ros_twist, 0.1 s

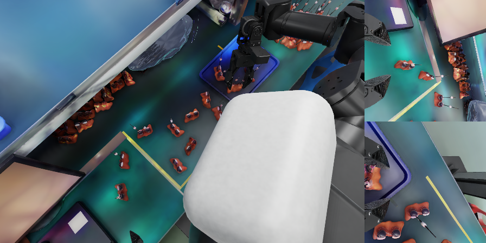R 238 -376 75, -34 37 -87, 61 79 10, 55. L 165 317 174, 73 -19 -66, -33 -94 -10, 55. Camera 158 52 860, 18 -19 -96, -73 -69 0

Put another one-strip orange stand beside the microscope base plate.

right_twist: {linear: {x: -0.003, y: 0.228, z: -0.015}, angular: {x: 0.17, y: 0.24, z: 0.21}}
right_gripper: {position: 0.060}
left_twist: {linear: {x: 0.000, y: 0.000, z: 0.000}, angular: {x: 0.00, y: 0.00, z: 0.00}}
left_gripper: {position: 0.055}
